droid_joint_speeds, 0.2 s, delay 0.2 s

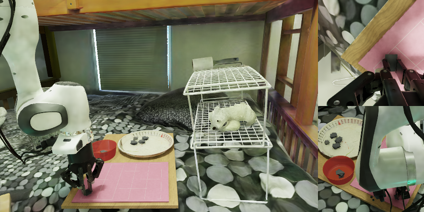R joints 36 14 -9 -163 25 177 84, 323 115 39, 1 -1 -100, 99 13 0, 17. Camera 225 -512 488, 50 82 -29, 85 -53 -4

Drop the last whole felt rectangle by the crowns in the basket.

[0.05, 0.31, -0.02, 0.81, -0.15, -0.51, 0.25, 1.00]
